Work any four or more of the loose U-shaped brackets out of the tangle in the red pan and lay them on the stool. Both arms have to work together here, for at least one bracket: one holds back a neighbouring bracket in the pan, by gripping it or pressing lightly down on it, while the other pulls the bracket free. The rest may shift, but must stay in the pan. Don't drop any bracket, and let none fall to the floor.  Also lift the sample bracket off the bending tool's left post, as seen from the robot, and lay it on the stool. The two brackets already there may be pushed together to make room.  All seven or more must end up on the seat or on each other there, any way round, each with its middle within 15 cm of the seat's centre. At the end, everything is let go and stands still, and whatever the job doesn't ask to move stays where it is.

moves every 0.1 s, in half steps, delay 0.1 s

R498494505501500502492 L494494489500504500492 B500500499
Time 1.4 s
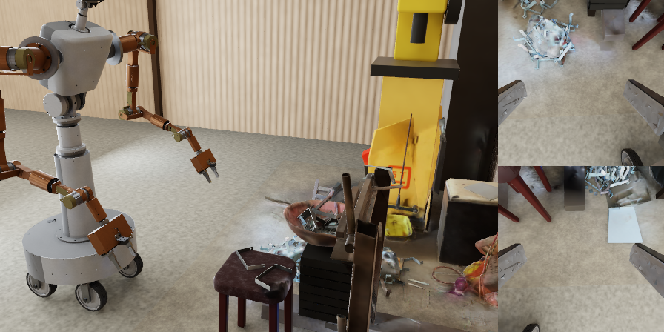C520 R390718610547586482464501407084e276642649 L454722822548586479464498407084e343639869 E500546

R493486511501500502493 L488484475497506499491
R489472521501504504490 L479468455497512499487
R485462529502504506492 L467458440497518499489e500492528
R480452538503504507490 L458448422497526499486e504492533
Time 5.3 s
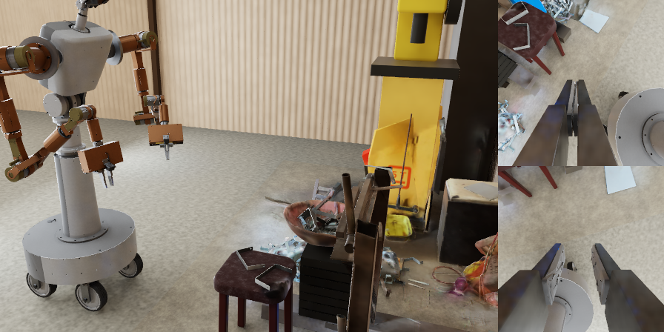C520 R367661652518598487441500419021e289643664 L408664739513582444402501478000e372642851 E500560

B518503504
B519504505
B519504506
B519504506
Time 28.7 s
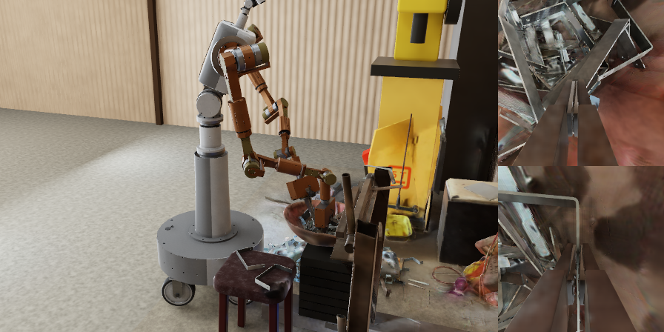C520 R585736692505600493456496411001e502642676 L574723728530589466424501436000e540622829 E500560

R496418496e482504480
R482418488498504496500
R468422478498508494499
R444434467498514494499
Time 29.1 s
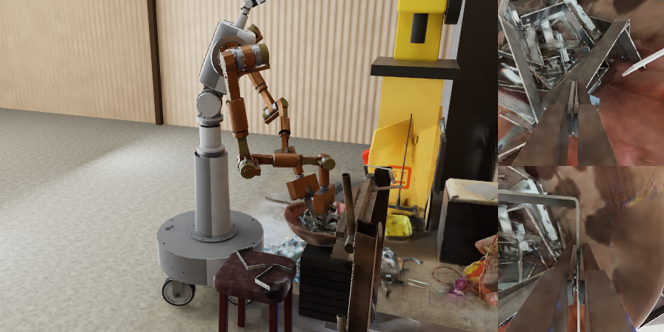C520 R582719691507599492454496411001e496642674 L574723728530589466424501435000e540622829 E500560

R432440461496518492499e418496469
R422446457494520492499e410492461
R424448455496518490499
R422448453496518490499
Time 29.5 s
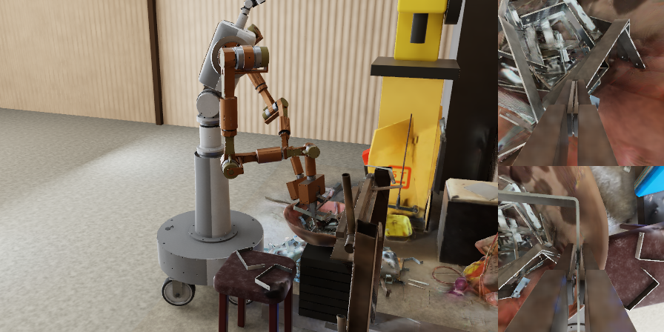C520 R568706684512599489443498418001e479641669 L574723728530589466424501435000e540622829 E500560

R420448453496520490499
R426450457496518492499e416474465
R430454461496516492499e428474459
R452466470496512494499
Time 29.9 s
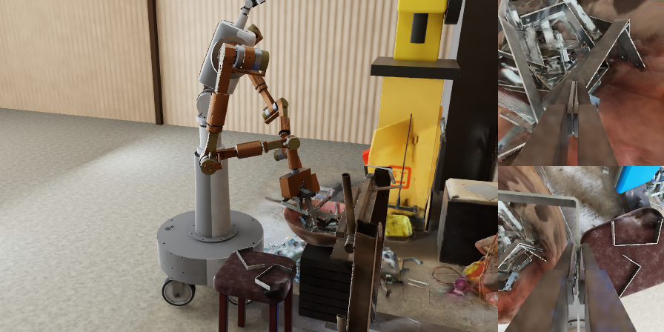C520 R553695674517597484432500427001e461636664 L574723728530589466424501435000e540622829 E500560

R466480480496508498499
R484492492
R496498498e498500484
Re502502484
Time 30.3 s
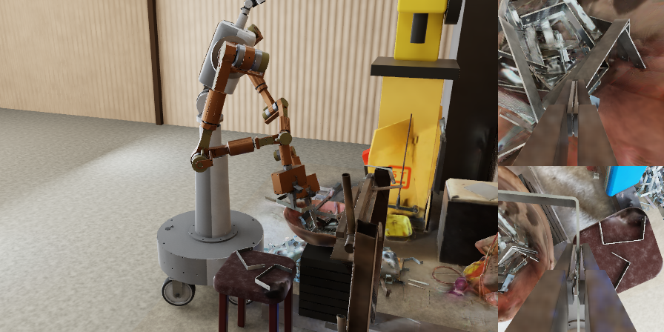C520 R547691671518597481428500430001e454633661 L574723728530589466424501436000e540622829 E500560

hold
hold
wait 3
R498506498e494498494
R494526492500498498499e488494486
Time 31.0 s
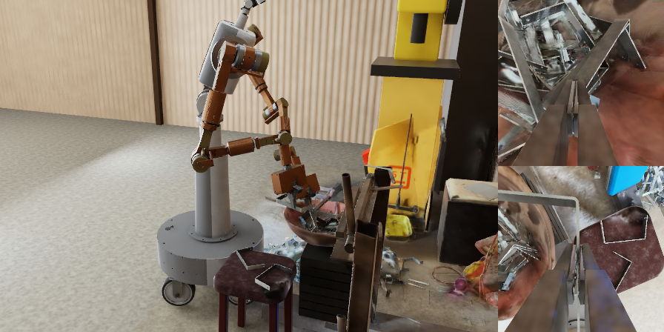C520 R547692671518597481428500430001e454633659 L574723728530589466424501436000e540622829 E500560

R488552484498496498499e478488474
R476576476496494500499e472484464
R464592472496492498499e466478454
R446606463496490500499e461472446
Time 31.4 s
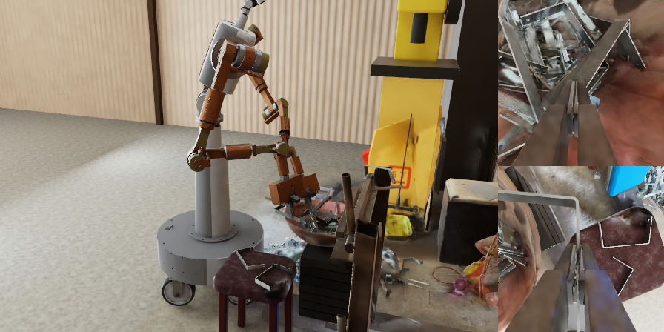C520 R544704668520596480431500428001e450631654 L574723728530589466424501435000e540622829 E500560

R428614455498488500499e459466442
R411614449500490500499e457462440
R395610445500492502499e459460442
R385600441500492502499e463458444
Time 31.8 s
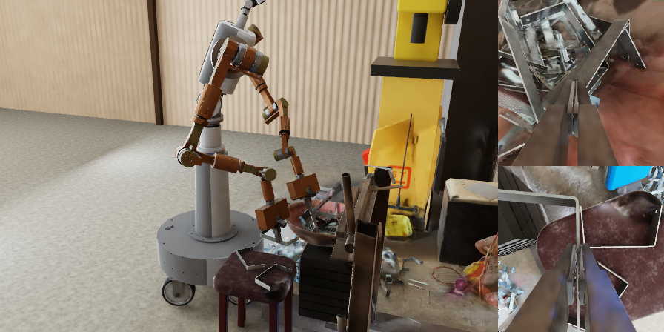C520 R529728659522596481436500423001e442624642 L574723728530589466424501435000e540622829 E500560

R383584439502492502499e467458448
R387566441502492504499e470460454
R401550447502494504499e476466462
R422534459e484474472
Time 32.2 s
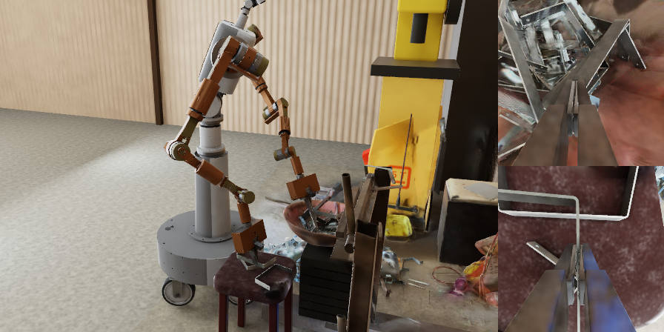C520 R506744647522596484441500419001e435616632 L574723728530589466424501435000e540622829 E500560

R452518476e490484482
R480506490e496494494
R496500496
hold
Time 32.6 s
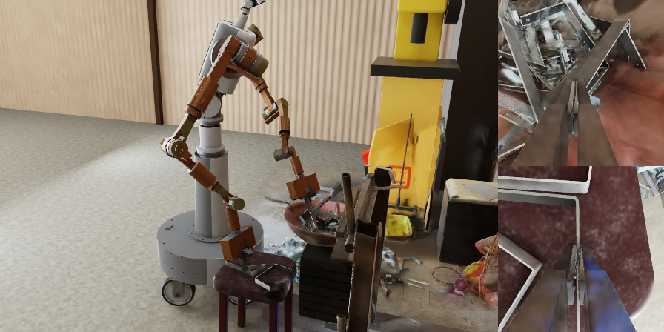C520 R497748643521597484441499419001e433613629 L574723728530589466424501435000e540622829 E500560

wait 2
R500504500
R500506500
R498506500
R498506500
R500506500
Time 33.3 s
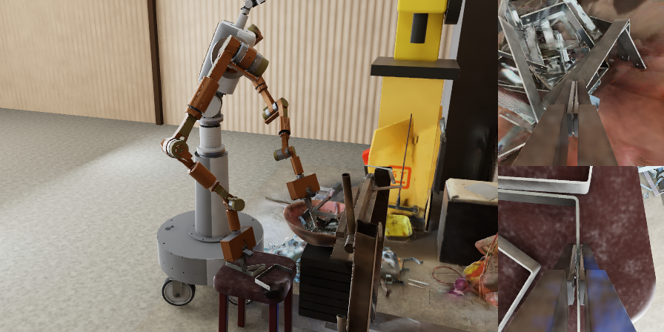C520 R497749642521596484441499419001e434613629 L574723728530589466424501435000e540622829 E500560

R500504500
R500504500
R498506500
R500508500
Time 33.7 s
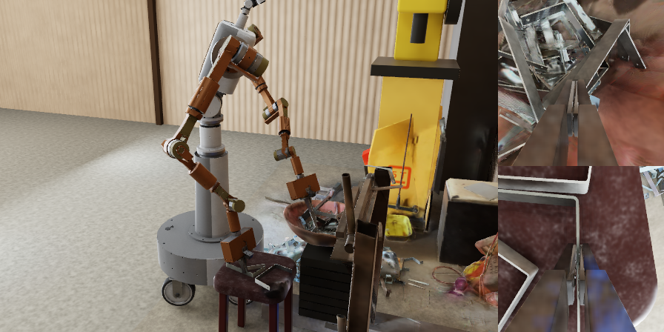C520 R497750642521596484441499419001e434614629 L574723728530589466424501435000e540622829 E500560

R500506500
R500506502
R498504500
R498504500
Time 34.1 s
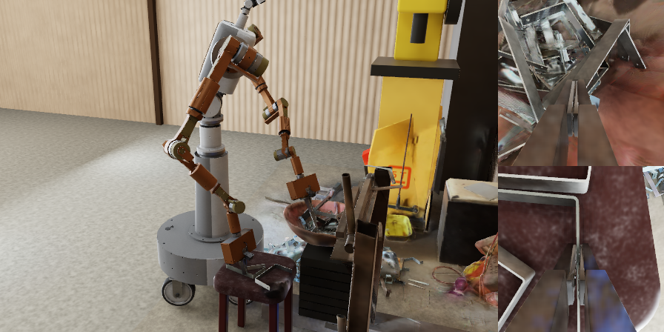C520 R498751642521596484442499419001e435614629 L574723728530589466424501435000e540622829 E500560

R500506500
R500508500
R500506500
R500506502
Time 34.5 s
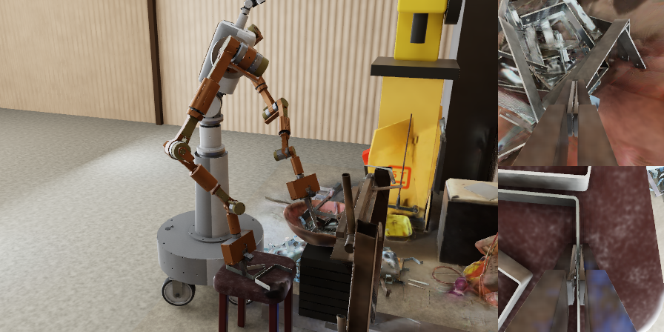C520 R498752641521596484442499419001e435615630 L574723728530589466424501435000e540622829 E500560

R500504500
R500500500
hold
R500498500
R498496498
R498498500
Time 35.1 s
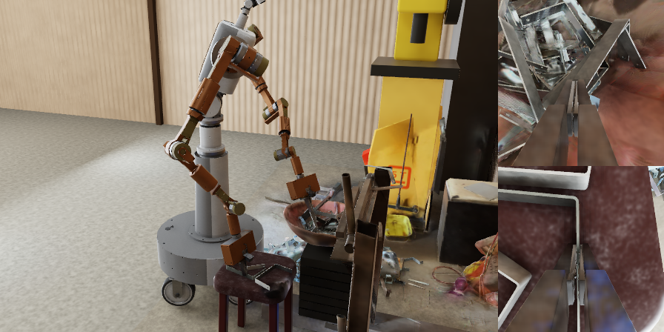C520 R498752642521596484441499419001e436615630 L574723728530589466424501435000e540622829 E500560

hold
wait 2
R500500500500500500519
R500500498500500500519
R500500500500500500508
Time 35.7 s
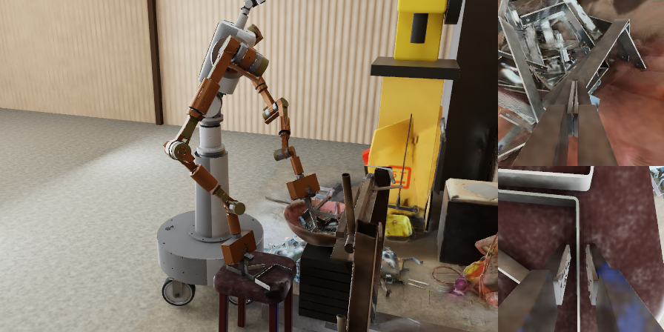C520 R498752642521596484441499419016e436615630 L574723728530589466424501435000e540622829 E500560

hold
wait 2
R500490500500500500505 L498496500
R500478500500500500505 L498490500
R510458508500496500500 L500476502
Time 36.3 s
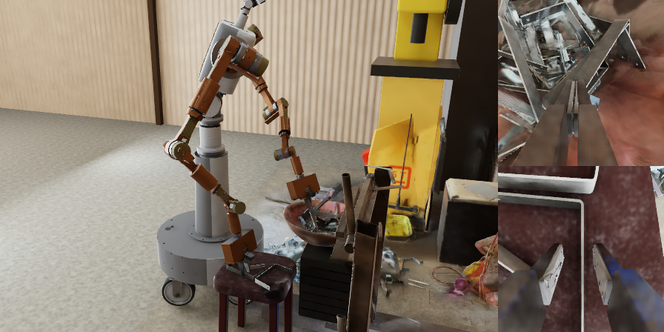C520 R499751643522596484441500419023e435615629 L573723728530589466424501435000e541622829 E500560

R520444518500492500500 L500464500
R542440534500484500500 L504452510
R560440551500478502500 L504444518e550486536
R570440557500474502500 L508442528e554484542
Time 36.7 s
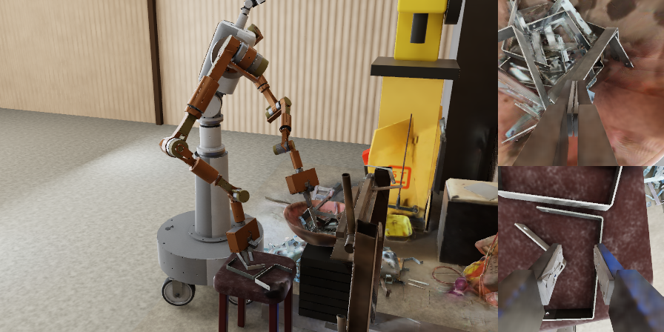C520 R504739648522596486449500414024e434612626 L572715730529589466424500435000e546621834 E500560

R575440561500472500500 L510438530
R576440561500474500500 L510440534
R576440561500474500500 L510438532
R576440561502472500500 L508438532
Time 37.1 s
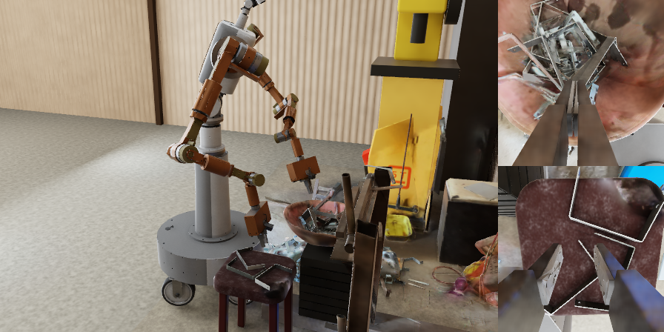C520 R519727661524597491467499406024e442617623 L573702736529589466424501436000e555618843 E500560

R576438561502472502500 L506438532
R576438559500474502500 L508438534
R578440561500474500500 L508438532
R574442559500474500500 L508442530
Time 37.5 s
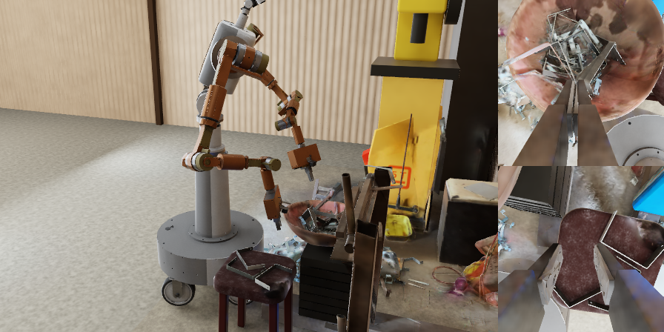C520 R535714673524597496486499401024e455625623 L574689742529589466424500435000e562616851 E500560

R570444557500476500500 L508444528
R552460542500484500500 L506458520
R534474528502490500500 L504474514
R514488512500494500500 L500488508
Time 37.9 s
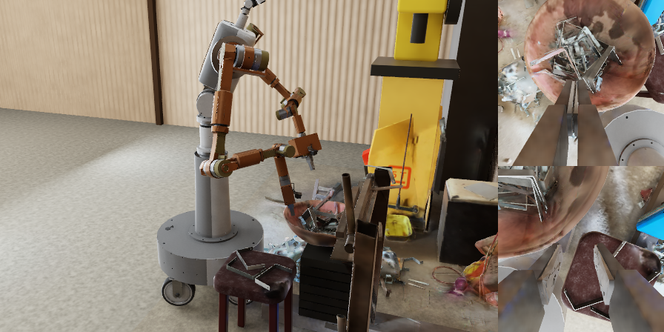C520 R548704683524597499501499400024e468632626 L576678747529589466424500435000e566613856 E500560

R504496502
hold
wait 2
L500524496e494504496
L500580490500498502500e482514488
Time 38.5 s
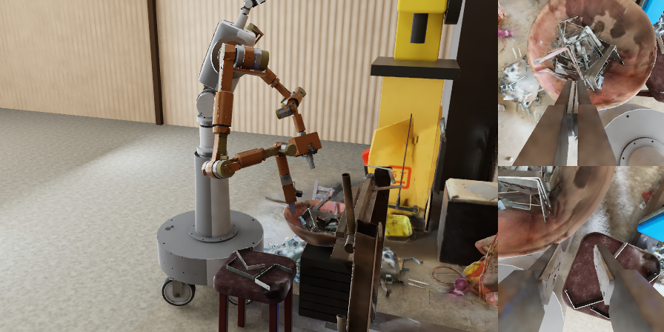C520 R548703684524597500503499400024e470633626 L576678748530589466424500435000e565613856 E500560

L498640490500496502500e468526480
L492676500e454534474
L490676510e450534472
L490646516502502498500e456528476
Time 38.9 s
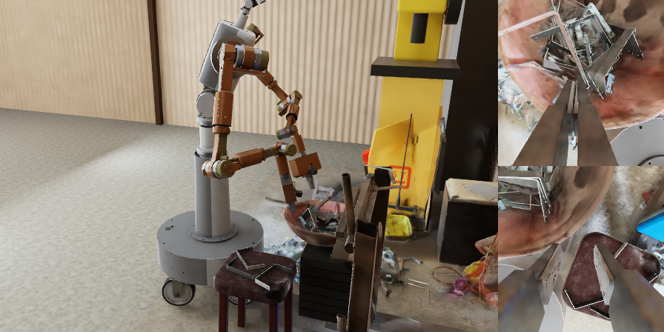C520 R548703684524597500503499400024e470633626 L577708747530589466425500434000e560618853 E500560

L492590512e470518482
L494534504e488508494
L496506500
hold
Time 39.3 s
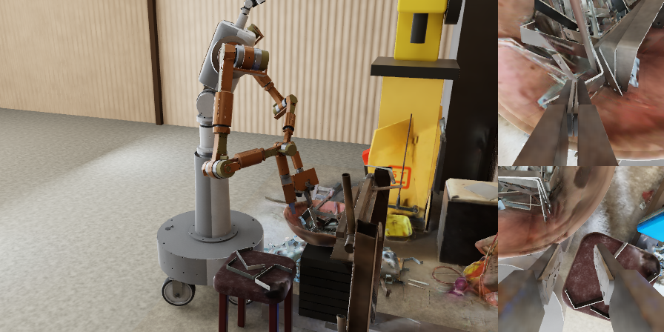C520 R548703684524597500503499400024e470633626 L575724750530590467425502434000e554621850 E500560

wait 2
L500504500
L500506498
L498506496
L500506496
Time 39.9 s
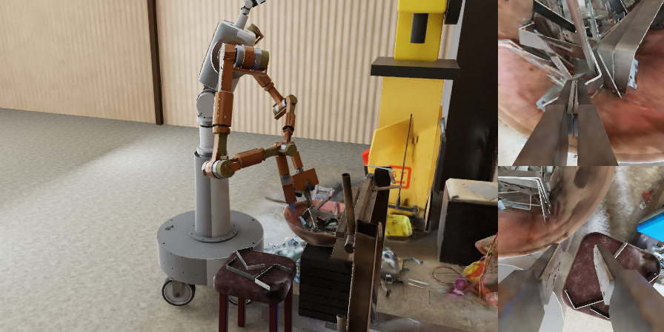C520 R548703684524597500503499400024e470633626 L575724749530589467424501434000e554621849 E500560

L500504498
L498504498
L498506498
L498506496
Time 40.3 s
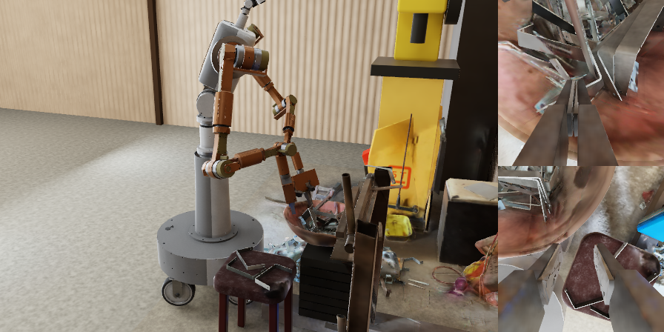C520 R548703684524597500503499400024e470633626 L576725749530589467425501434000e553621848 E500560

L498506498
L498504498
L500506498
L500506500
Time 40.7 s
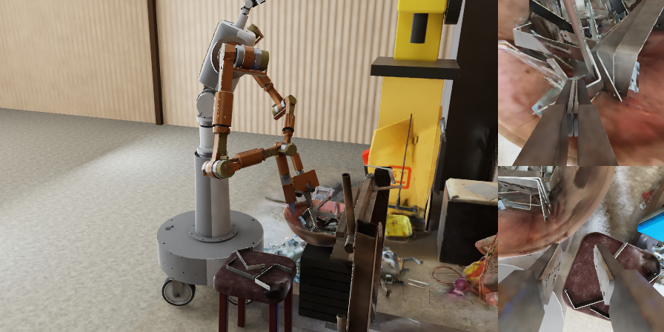C520 R548703684524597500503499400024e470633626 L576726748530589467425501434000e553622848 E500560

L498506500
L498506500
L500506500
L500506500
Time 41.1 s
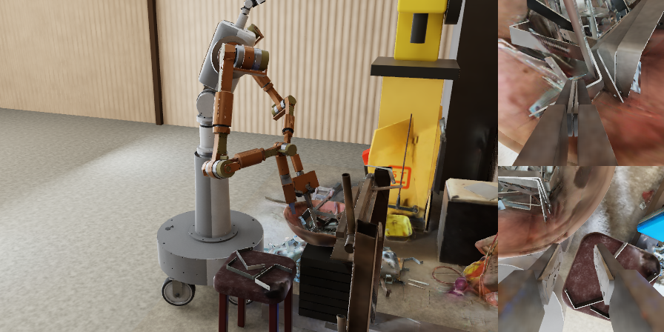C520 R548703684524597500503499400024e470633626 L576727748530589467425501434000e552622847 E500560

L500506500
L498506500
L498506500
L498508500
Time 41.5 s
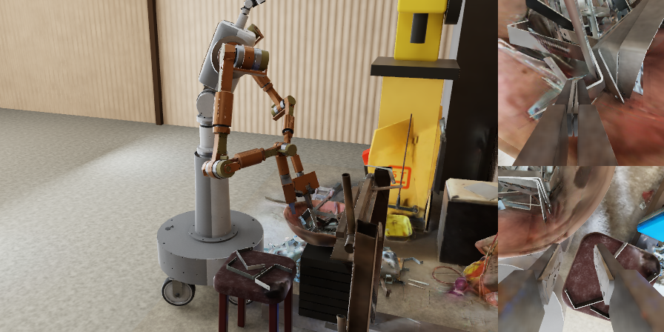C520 R548703684524597500503499400024e470633626 L576728748531589467424501434000e551622846 E500560

L498508500
L500500500
L500500500
hold
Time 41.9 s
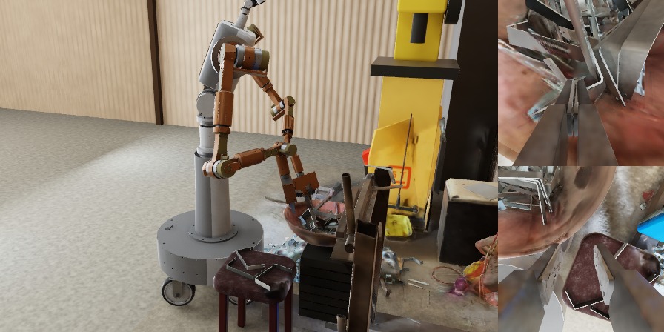C520 R548703684524597500503499400024e470633626 L576728748531589467425502434000e551622846 E500560

hold
R510512508e506506508
R532542524500504498500e522518532
R560570547498506494500e541532556
R571586567498504492500e557538577
